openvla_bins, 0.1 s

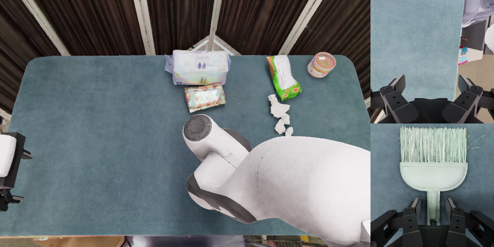R 115 134 828, 27 38 88, -6 92 -38, 42. L -362 119 530, 0 39 92, 4 92 -39, 85. Camera 843, 1 -38 -93

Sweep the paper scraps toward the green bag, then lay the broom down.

128 127 126 128 128 128 128 128 128 128 128 128 128 255
